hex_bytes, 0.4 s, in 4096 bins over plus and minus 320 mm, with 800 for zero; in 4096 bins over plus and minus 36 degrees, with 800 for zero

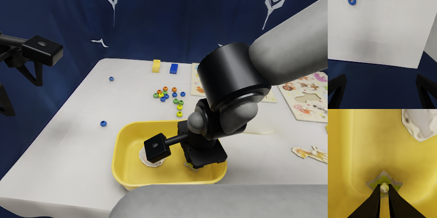R 71 358 180, 1 100 1, -24 -1 97, 10. L -279 210 243, 0 100 -4, 0 -4 -100, 90. Base. Camera 390, 0 72 70, 100 0 0

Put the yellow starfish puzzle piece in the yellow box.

8037FA8268018077FFAB9800800800800800800014800800800
